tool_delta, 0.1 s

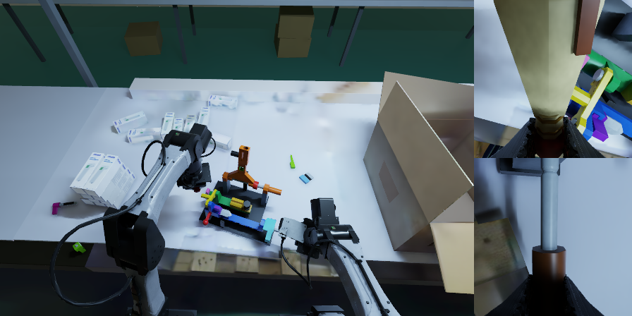R 201 782 289, -14 93 34, 33 -28 90, 20. L -140 688 430, -4 99 12, 98 2 19, 20. Camera 872, -1 78 62, 100 1 0

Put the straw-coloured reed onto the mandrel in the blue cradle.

R500500500500500500480 L487546486484503471480
